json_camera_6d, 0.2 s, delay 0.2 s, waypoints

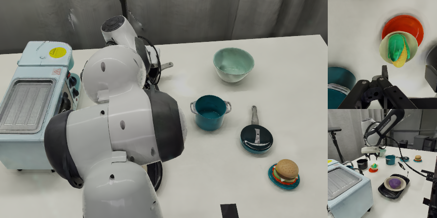R -51 -73 1110, 25 46 85, -61 -61 51, 58. Camera 938, -1 -63 -77
{"arm": {"position": [-0.051, -0.073, 1.110], "rotation": [-0.755, 0.644, -0.125, -0.606, -0.612, 0.509], "gripper": 0.058}}

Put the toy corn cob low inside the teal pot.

{"arm": {"position": [-0.043, -0.056, 1.137], "rotation": [-0.747, 0.650, -0.139, -0.619, -0.603, 0.504], "gripper": 0.058}}
